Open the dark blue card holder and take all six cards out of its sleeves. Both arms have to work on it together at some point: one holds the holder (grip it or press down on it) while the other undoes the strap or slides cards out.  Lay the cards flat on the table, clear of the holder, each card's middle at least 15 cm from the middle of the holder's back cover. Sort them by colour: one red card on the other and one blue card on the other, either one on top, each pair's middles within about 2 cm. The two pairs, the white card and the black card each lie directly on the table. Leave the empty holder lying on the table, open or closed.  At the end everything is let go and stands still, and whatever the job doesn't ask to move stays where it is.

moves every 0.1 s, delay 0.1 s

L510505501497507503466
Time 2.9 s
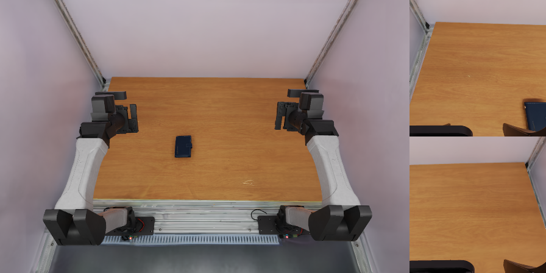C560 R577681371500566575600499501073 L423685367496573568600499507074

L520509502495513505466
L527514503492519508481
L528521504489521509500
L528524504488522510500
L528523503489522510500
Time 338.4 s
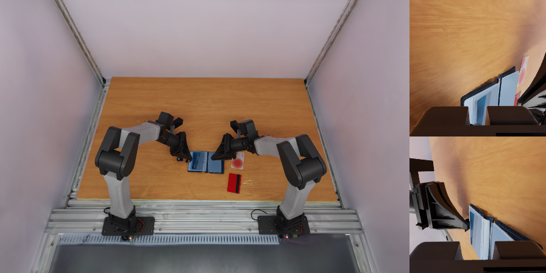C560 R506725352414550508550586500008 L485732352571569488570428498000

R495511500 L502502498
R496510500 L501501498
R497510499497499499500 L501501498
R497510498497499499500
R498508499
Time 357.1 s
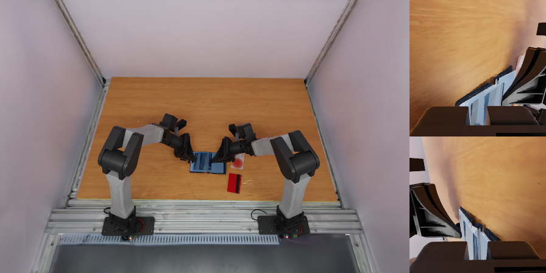C560 R506731352414550505550587498001 L490733350574566486567425499000

L477530496501498513500
L477531496501498513500
L477531496500498513500
L477530496500498513500
L477531496500498513500
R497499500 L477530496501498513500
R495498500 L477530496500498513500
R495498500 L477531496500498513500
R497498501 L477530496501498513500
R497498501500500499514 L477530496500498513500
R496498501500500499509 L477531496500498513500
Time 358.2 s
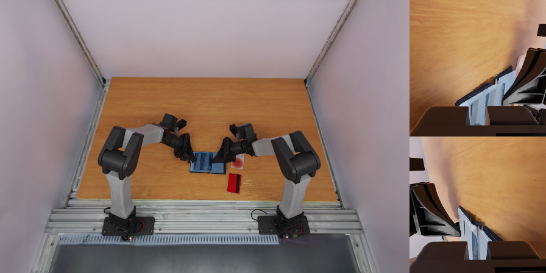C560 R507731351414551505551586498001 L490733350574566486567425499000

R496498502500500500508 L477530496501498513500
R497503502 L477530496500498513500
R496501502 L477530496500498513500
R496501502 L477530496501498513500
R497501502 L477530496501498513500
R496501502 L477531496500498513500
R495502502 L477531496500498513500
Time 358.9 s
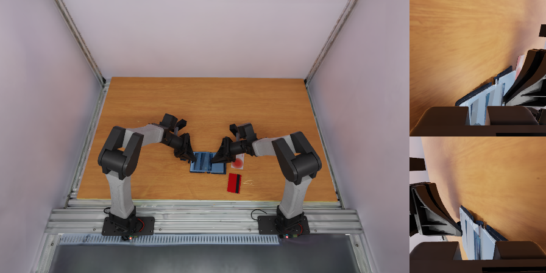C560 R507730351414551506551586498009 L490733350574566486567425499000

R495502502 L477530496500498513500
R496502502 L477530496501498513500
R498501502 L477531496500498513500
R499501502 L477531496500498513500
R499501502 L477530496501498513500
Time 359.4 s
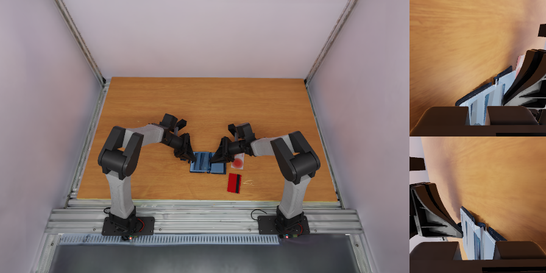C560 R505730351414551505551586498009 L490733350574566486567425499000

R499501502 L477530496500498513500
R499501501 L477531496500498513500
L477530496501498513500
L477530496500498513500
L477531496500498513500
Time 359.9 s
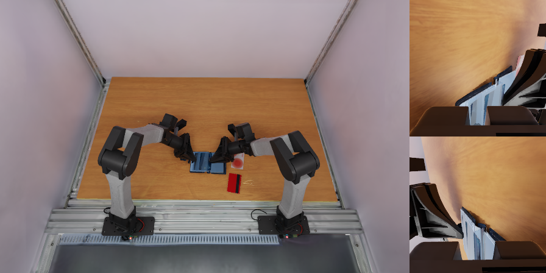C560 R505730352414551505551586497009 L490733350574566486567425499000

L477530496501498513500
L477531496500498513500
R499501501 L477531496500498513500
R498501501 L477530496500498513500
R498501501 L477530496500498513500
L477531496501498513500
L477530496501498513500
L477531496500498513500
R500500500500500499491 L477530496500498513500
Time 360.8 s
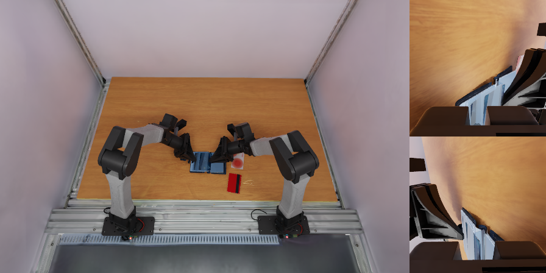C560 R504730352414551505550586498009 L490733350574566486567425499000

R500500500500500499491 L477530496500498513500
L477530496501498513500
L477530496501498513500
L477531496500498513500
L477530496500498513500
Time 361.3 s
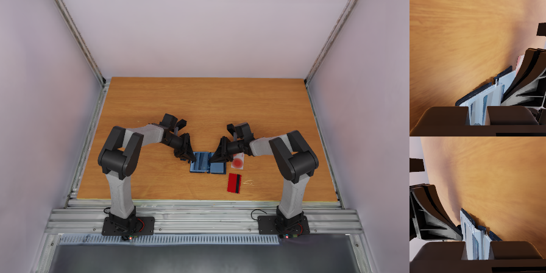C560 R504731352414551505551586498002 L490733350574566486567425499000

L477530496500498513500
L477530496501498513500
L477530496501498513500
L477530496500498513500
L477530496500498513500
L477530496500498513500
L477531496501498513500
R503498499 L477530496501498513500
R506497499 L477531496500498513500
R510497498 L477531496500498513500
R512497498 L477530496500498513500
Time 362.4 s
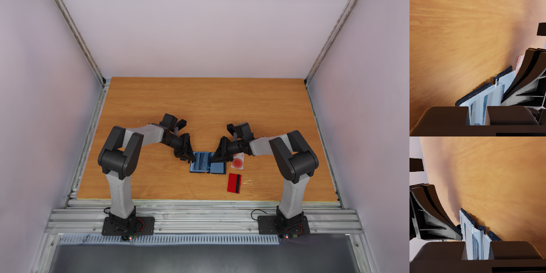C560 R505731352415552505552585497002 L490733350574566486567425499000

R512497498 L477530496500498513500
R512497498 L477530496501498513500
R512497498 L477530496501498513500
R513497498 L477530496500498513500
R512497498 L477531496500498513500
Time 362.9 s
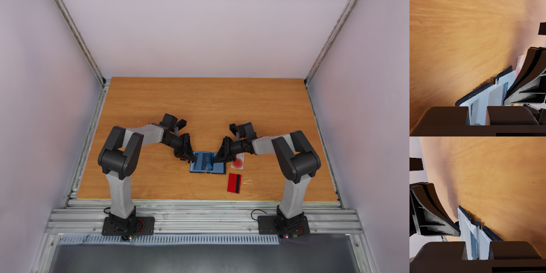C560 R508731352415552504552586498002 L490733350574566486567425499000

R509498497 L477530496501498513500
R506498497 L477531496501498513500
R505498496 L477530496500498513500
R505498496 L477530496500498513500
R505498496 L477530496501498513500
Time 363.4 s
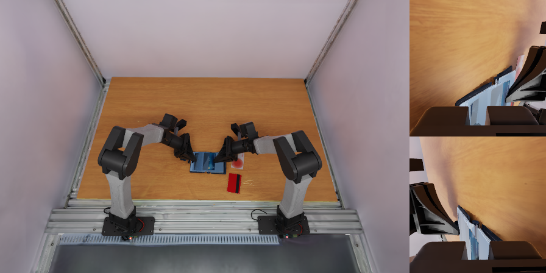C560 R509730352415552504552586498002 L490733350574566486567425499000

R504498497 L477531496501498513500
R502499497 L477531496500498513500
R500499498 L477531496500498513500
R500499498 L477530496500498513500
R499499499 L477530496500498513500
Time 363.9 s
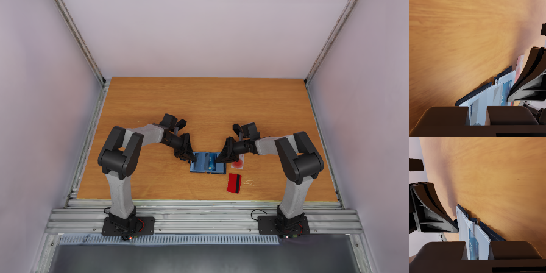C560 R511730351415552505552585498002 L490733350574566486567425499000

R499499499 L477530496501498513500
L477530496501498513500
L477531496500498513500
L477531496500498513500
L477530496501498513500
L477530496501498513500
L477531496500498513500
R504498499 L477531496500498513500
R509497499 L477530496501498513500
R514496499 L477530496501498513500
R517496500 L477531496500498513500
R518494501 L477530496500498513500
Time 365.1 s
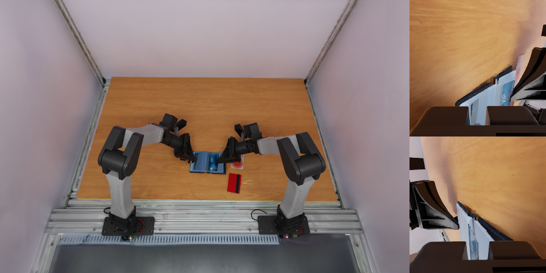C560 R513729351414551504551586497002 L490733350574566486567425499000

R518493500 L477530496500498513500
R519489501503500500499 L477531496501498513500
R519486502504499500499 L477530496501498513500
R523489514504499500500 L477531496500498513500
R525493528505499501500 L477531496500498513500
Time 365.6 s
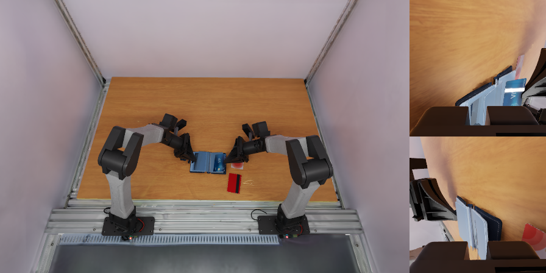C560 R521726349414552503551586493000 L490733350574566486567425499000

R518495532507499501500 L477530496501498513500
R516500537507498501500 L477530496500498513500
R516504537503497500500 L477530496500498513500
R512505532503497500500 L477531496501498513500
R514505537505498500500 L477530496501498513500
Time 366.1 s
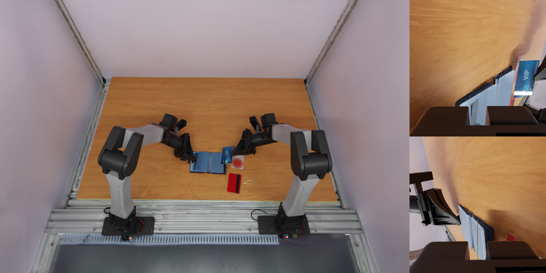C560 R529723359414551504551586494000 L490733350574566486567425499000

R515505539504498500500 L477531496500498513500
R512506534503499500500 L477531496500498513500
R513509534503499500500 L477531496501498513500
R512509532 L477530496501498513500
R511511533 L477530496500498513500
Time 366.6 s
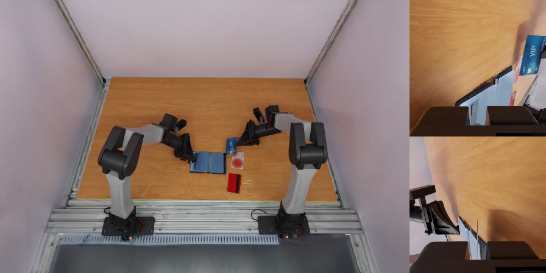C560 R534724370414551504550586496000 L490733350574566486567425499000

R511514529 L477530496500498513500
R509515524 L477530496501498513500
R507516520 L477530496501498513500
R506515517 L477531496500498513500
R505514515 L477531496500498514500
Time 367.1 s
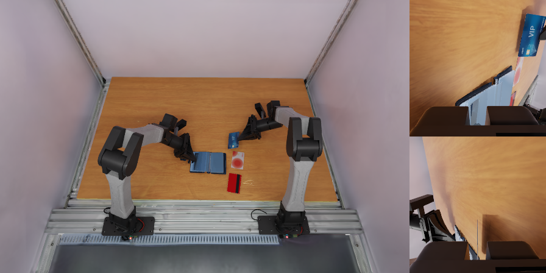C560 R538727379414550504550586498000 L490733350574566486567425499000

R505512514 L477530496501498513500
R505511512 L477530496501498513500
R504513509 L477530496500498513500
R503515507 L477531496500498513500
R503516506 L477531496501498513500
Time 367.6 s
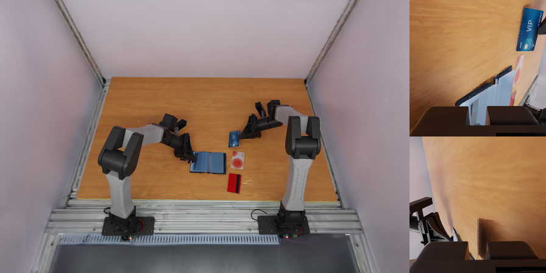C560 R539728381413550504550587499000 L490733350574566486567425499000

R503515507 L477530496501498513500
R503515507 L477530496500498513500
R503514507 L477530496500498513500
R503513507 L477530496501498513500
R503513507 L477530496501498513500
R503513507 L477530496500498513500
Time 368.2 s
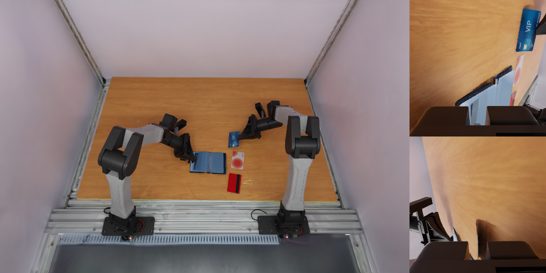C560 R538729381413549504549587498000 L490733350574566486567425499000

R503512505 L477531496500498513500
R503508503 L477531496501498513500
R502505502 L477530496501498513500
R502503502 L477530496500498513500
R502503501 L477531496500498514500
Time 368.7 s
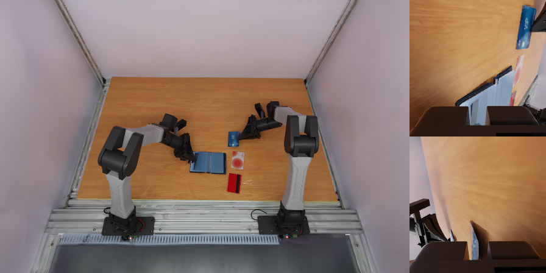C560 R539732382413549504549587498001 L490733350574566486567425499000

R501503501 L477531496501498513500
R501502500 L477530496501498513500
R501502500 L477530496500498514500
L477531496500498514500
L477530496501498513500
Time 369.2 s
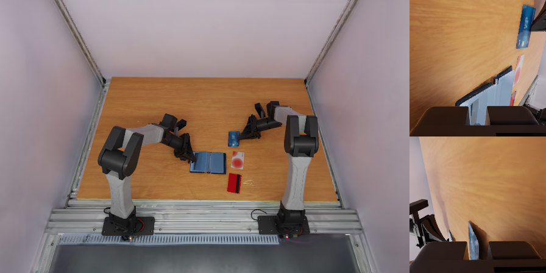C560 R539732382413550504550587498001 L490733350574566486567425499000

L477530496501498513500
L477531496500498514500
R500500500500500500514 L486520497501498511490
R500500500500500500509 L495510499501498508500
R505498499500500500507 L496504501501498506500
R510498499 L497498502502498504500
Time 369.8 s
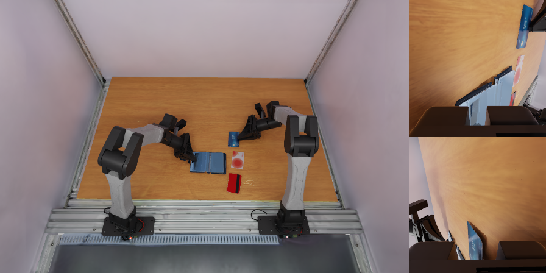C560 R539733383414551504551586498011 L490733350574566486567425500000

R512487499 L497491502502498504500
R511477500 L497484502502498504500
R500464500502499502500 L497484503503499503500
R489453502504498503500 L497485504504499502500
R484455487505499503500 L497483505505499501500
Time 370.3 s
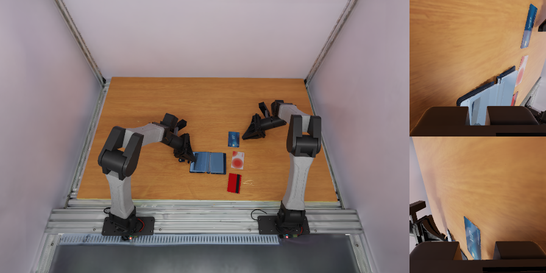C560 R544730382416554503553584494008 L489733350571569485570428502000

R481457474506499503500 L495480504506499500500
R481462468504499504500 L495479504506499500500
R481472462500499504500 L496479505506500499500
R481480456499500503500 L498480505506500498500
R482482459498500503500 L499480507507500497500
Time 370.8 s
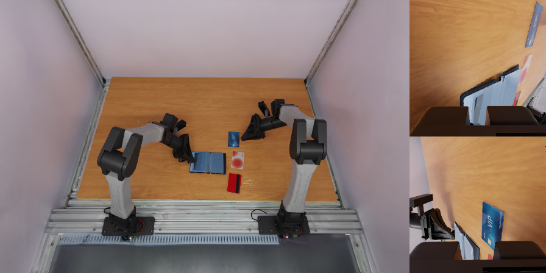C560 R541723375416554505554584499008 L488733349569571484572431504000

R481480460498500503500 L499483507507500496500
R481482462500500503500 L498485507507500496500
R482484460499500503500 L498489506507500497500
R485484469498499503500 L498491503505501497500
R487485474498500503500 L498491502504500498500
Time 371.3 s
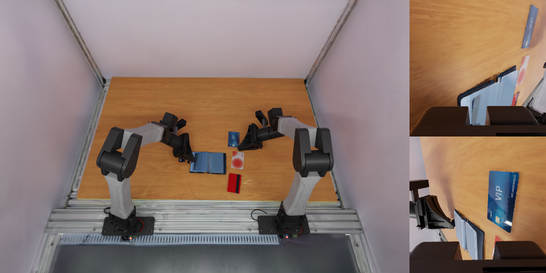C560 R536722362417555506556583499008 L488732350569571486571430502000

R488487476499500503500 L497491501503500498500
R488487473499499504500 L497491501503500498500
R488487475499499504500 L497491501503500498500
R489487478499499504500 L498491501503500498500
R490487479499499504500 L498492501503500498500
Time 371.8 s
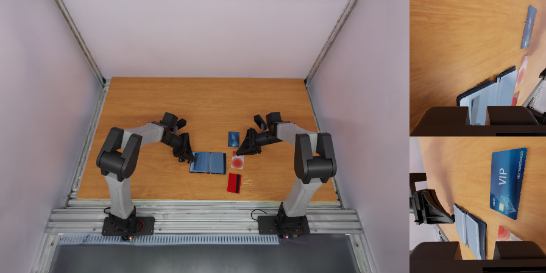C560 R534722357417556506556583498008 L488731350570571486571430501000

R490487480499499504500 L498494500
R490487479499499504500 L498497499
R490487480500498504500
R492487483500498504500
R493487486500498504500
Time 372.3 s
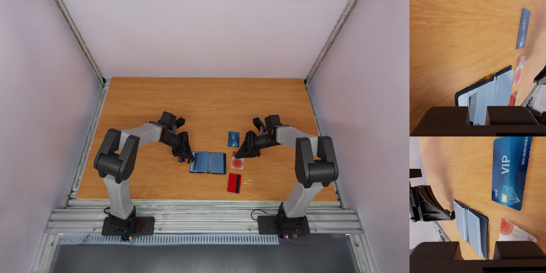C560 R532722353418556506556583497008 L488730350570570488571429499000

R493488487500498504500
R494488487500498504500
R493488487500498504500
R494489490500499504500
R495491493499499503500
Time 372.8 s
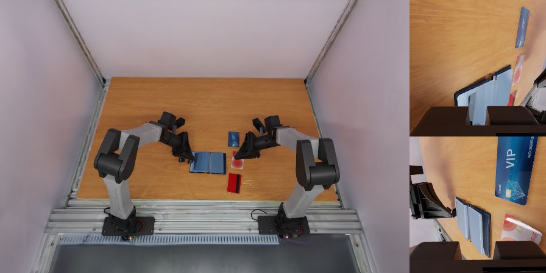C560 R532720351417556506556583498008 L488730350571570488570429499000

R497495496
R499497498
R500498499
R500499499
hold
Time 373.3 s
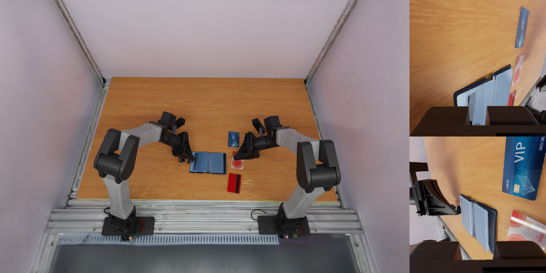C560 R531719350416554505554584498008 L488730350571570488570429499000

hold
hold
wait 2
L500504500
L500507500
L500508500
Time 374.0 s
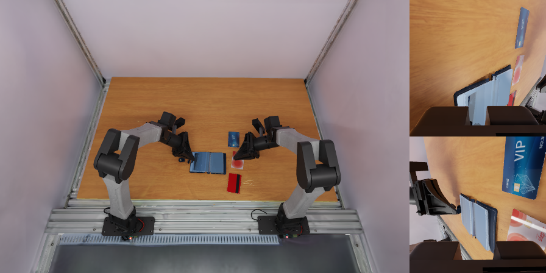C560 R531719350416554505554584497008 L488730350571570488570429499000

L500509499
L500510499
L500512498
L500513498497500502500
L499512497497500502500
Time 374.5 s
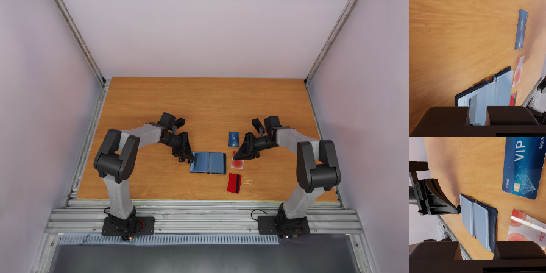C560 R531719350416554505554584497008 L488731351571569490569428497000

L499512497497500502500
L499512497497500502500
L500512498497500502500
L500511498497500502500
L500511498497500502500
L500511498497500502500
L500509498498500502500
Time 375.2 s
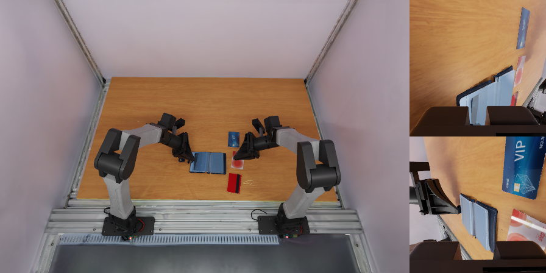C560 R531719350416554505554584497008 L488732350571569489570428498000

L500505500
L500503500
L499503501
L499503501
L499503501
L499502501
L499502501
L499502501
L499502501
L499502501
L500502501
R492505501501500500492
R484511501500500500492
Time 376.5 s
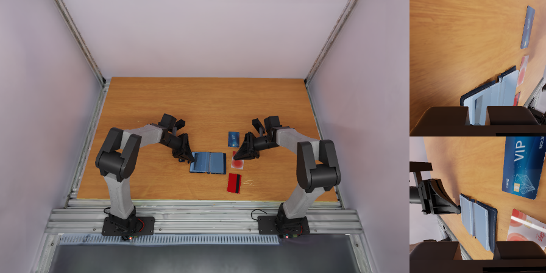C560 R530719350416554505554584498004 L488733350571570488570429499000

R479518499
R480525493494501500500
R485533491491502499500
R488539490490502498500
R494537489489502498500
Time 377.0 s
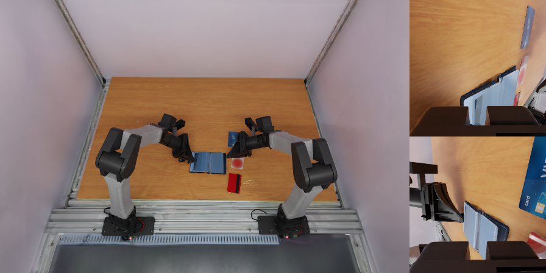C560 R522722353415552509552585506000 L488733350571570488570429499000

R497532489490502498500
R500524491492501499500
R501519491493501499500
R502520491494501498500
R502523491494501497500
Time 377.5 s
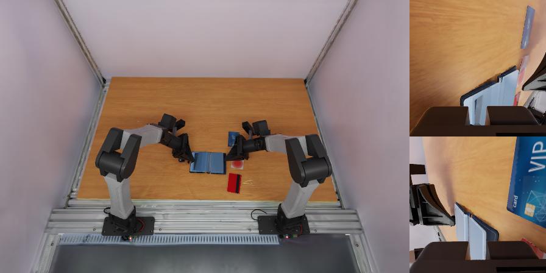C560 R521728353415553508553585502000 L488733350571570488570429499000

R504526490493501495500
R506528489493501494500
R506526489493501494500
R504522488493501496500
R503519488494500497500
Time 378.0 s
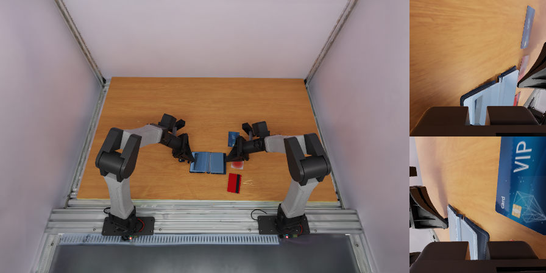C560 R522731353418556509556583501000 L488733350571570488570429499000

R503518488494500498500 L502501501
R502516489494500498500 L504501500
R502516489494500498500 L506500500
R501513492496500499500 L508500500
R501509494 L509500500
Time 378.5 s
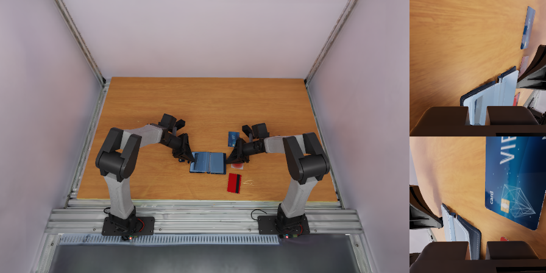C560 R522733351418557508557582498000 L488733350571569488570429500000

R501509494497499499500 L510499500
R502509494497500498500 L508500500
R502509495497500498500 L506500500
R502509495497500498500 L505500500
R502509495497500498500 L504500500
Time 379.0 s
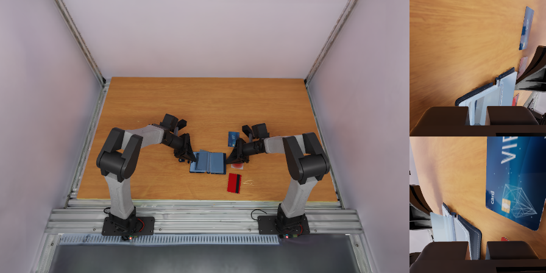C560 R522733351418557508557582498000 L490733350571569488570428500000

R502509495497500498500 L504500500
R502509495497500498500 L503500500
R502509495497500498500 L503500500
R502509495497500498500 L502500500
R502509495498500498500 L502500500
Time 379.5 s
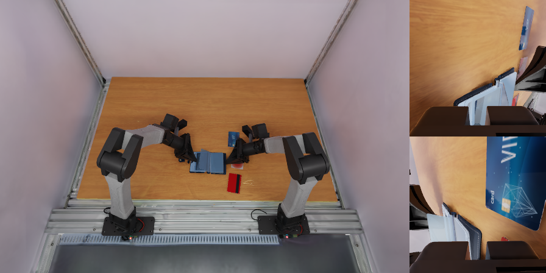C560 R522733351418556507556583498000 L490733350571569488570429500000

R502509495498500498500 L502500500
R502509495497500498500 L502500500
R502509495497500498500 L501495500
R502509495498500498500 L500490500500500499500
R502509496498500498500 L501485500
R502509495498500498500 L502481500
R502509495498500498500 L502482501
R502509496498500497500 L504481504503501497500
R502509496498500497500 L508480505503501496500
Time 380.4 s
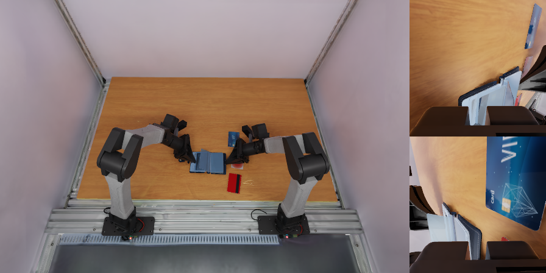C560 R522733351418556507556583498000 L489733349569572487572431502000

R502509496498500497500 L511480504504501496500
R502509496498500497500 L511480504503501495500
R502509496498500497500 L509481503503501495500
R502509496498500497500 L507481504503501495500
R502509496498500497500 L507481504503501495500
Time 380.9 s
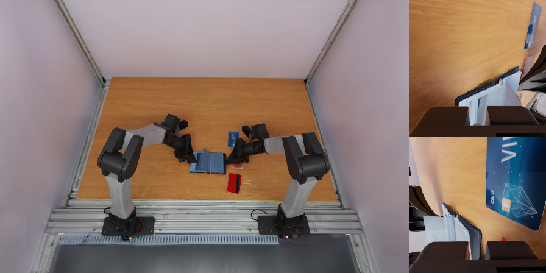C560 R522733351418556507556583498000 L490733349568572487573432501000

R502509496498500497500 L507481504503500495500
R502509496498500497500 L507481504503500495500
R502509496498500497500 L506481504503501495500
R502509496498500497500 L506482504503501495500
R502509496498500497500 L504484503502501496500
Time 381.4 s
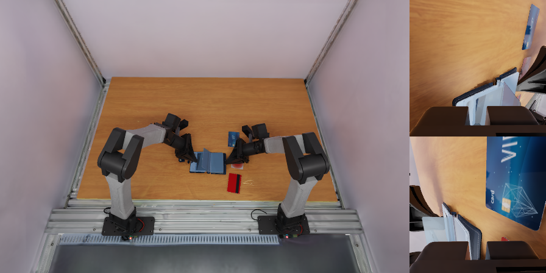C560 R522733351418556507556583498000 L491732350569572488572431501000

R502509496498500497500 L502489500501501497500
R502509496498500497500 L501496498
R502509496498500497500 L500500498
R502509496498500497500 L499502498
R502509496498500497500 L499502498
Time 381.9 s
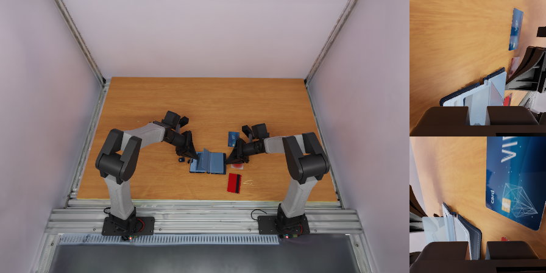C560 R522733351418556507556583498000 L492728351571569489570428499000

R502509496498500497500 L499502499
R502509496498500497500 L499502499
R502509496498500497500 L499502499
R502509496498500497500 L499502499
R502509496498500497500 L499502499
R502509496498500497500 L499502499
R502509496498500497500 L499502499
R502509496498500497500
R502509496498500497500
R502509496498500497500
R502509496498500497500
R502509496498500497500 L510500498
R502509496498500497500 L520498497
R502509496498500497500 L529497497
R502509496498500497500 L532496500
